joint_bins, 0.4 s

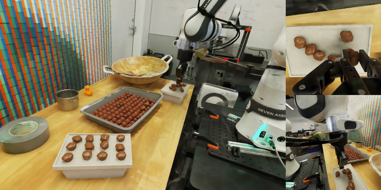R joints -17 -5 -6 -157 0 153 -20, 365 -157 123, 0 0 -100, 5 100 0, 21. Camera 213 680 414, 35 -83 -43, -90 -43 9

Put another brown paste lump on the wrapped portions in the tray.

138 133 137 133 130 128 134 62
